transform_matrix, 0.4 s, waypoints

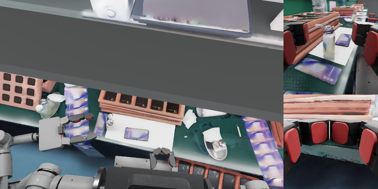R 241 -73 22, 99 16 -5, 16 -99 -2, 1. L 306 353 146, 32 -94 -13, -95 -31 -6, 106. Camera 79 54 1171, 41 2 -91, 9 -100 2
right matrix: 0.048 0.158 0.986 0.241 -0.012 -0.987 0.159 -0.073 0.999 -0.020 -0.045 0.022; gripper: 0.001
left matrix: -0.014 -0.949 0.315 0.306 -0.145 -0.310 -0.940 0.353 0.989 -0.059 -0.133 0.146; gripper: 0.106

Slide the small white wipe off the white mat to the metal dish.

right matrix: 0.051 0.156 0.986 0.245 -0.008 -0.988 0.157 -0.073 0.999 -0.016 -0.049 0.022; gripper: 0.000
left matrix: -0.011 -0.950 0.313 0.306 -0.143 -0.308 -0.940 0.354 0.990 -0.056 -0.132 0.142
